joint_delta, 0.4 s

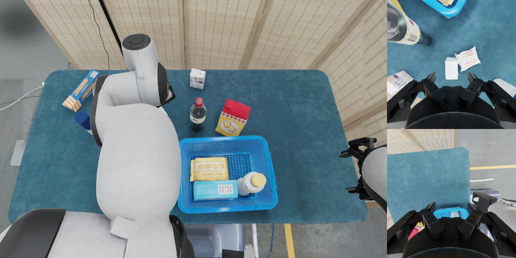R joints -8 -24 -13 -142 -6 119 26, 385 -406 299, 0 0 -100, -100 -3 0, 84. L joints -60 36 58 -113 -39 126 112, 595 178 144, -1 -1 -100, -66 75 0, 85. Camera 245 10 848, 36 2 -93, 11 -99 2

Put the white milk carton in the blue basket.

R500500500500500500500501 L541554436494441562529499
